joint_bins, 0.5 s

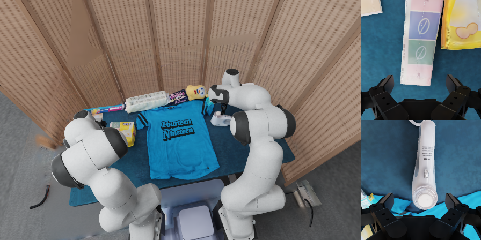R joints -2 20 0 -114 0 134 58, 608 -273 147, 0 0 -100, -96 26 0, 85. L joints 25 5 6 -142 -1 147 -11, 407 497 119, 0 -1 -100, -2 -100 1, 85. Camera -163 42 1186, 56 -2 -83, -7 -100 -2

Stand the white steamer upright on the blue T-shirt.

120 132 128 116 128 143 120 250 127 145 127 139 129 134 142 255
